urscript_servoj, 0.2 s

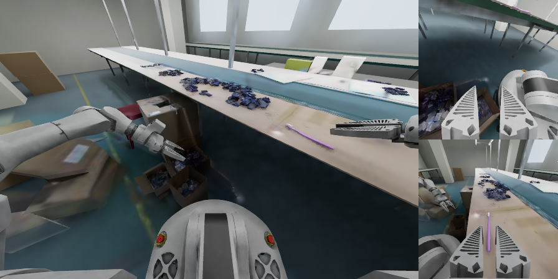R joints -122 -49 98 -129 66 -47 54, 358 -395 80, 70 47 -54, 56 -83 1, 38. L joints 4 76 56 -99 -48 26 -65, 467 173 -165, 4 -74 -67, -94 -25 22, 67. Base. Camera 43 23 315, 75 1 -66, 0 -100 -1
servoj([-2.1327, -0.8476, 1.7118, -2.2510, 1.1440, -0.8219, 0.9389]) # right
rq_move(174) # right
servoj([0.0651, 1.3193, 0.9802, -1.7260, -0.8314, 0.4594, -1.1323]) # left
rq_move(113) # left
set_base([0.000, 0.000, 0.0000])

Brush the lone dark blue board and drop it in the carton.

halt
